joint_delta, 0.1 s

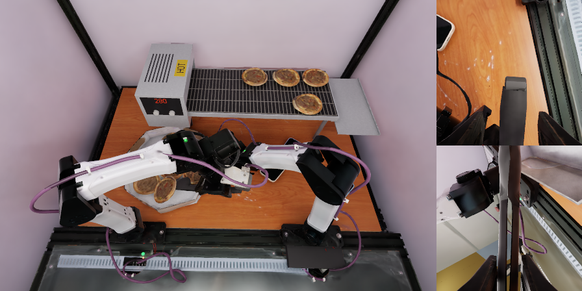R joints 51 103 56 -8 -65 59, 117 80 131, -55 76 -34, -12 -48 -87, 17. L joints -65 85 77 -61 16 34, 99 -17 203, -9 -44 -89, -98 21 -1, 41. Camera -147 1 851, 52 2 -85, 2 -100 -2

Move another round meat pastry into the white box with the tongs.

R499500502499504496495 L497497499501497505499
